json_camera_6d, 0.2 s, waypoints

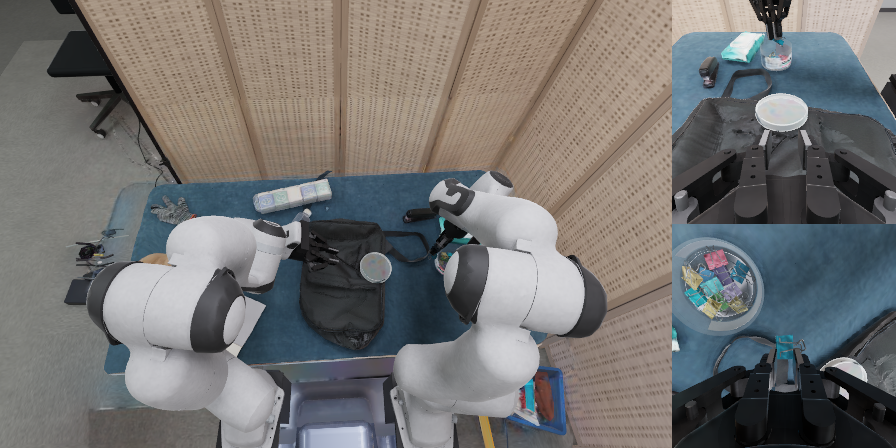R 324 80 1140, -30 60 74, -61 48 -63, 16. L -11 101 1094, 83 25 50, 5 86 -51, 27. Camera 1160, 0 -51 -86
{"right": {"position": [0.324, 0.080, 1.140], "rotation": [0.732, 0.645, -0.220, -0.611, 0.478, -0.631], "gripper": 0.016}, "left": {"position": [-0.011, 0.101, 1.094], "rotation": [0.562, -0.446, -0.696, 0.048, 0.858, -0.511], "gripper": 0.027}}

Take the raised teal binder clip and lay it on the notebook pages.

{"right": {"position": [0.294, 0.081, 1.132], "rotation": [0.769, 0.627, -0.127, -0.543, 0.535, -0.647], "gripper": 0.006}, "left": {"position": [-0.004, 0.100, 1.097], "rotation": [0.563, -0.445, -0.697, 0.048, 0.859, -0.509], "gripper": 0.026}}
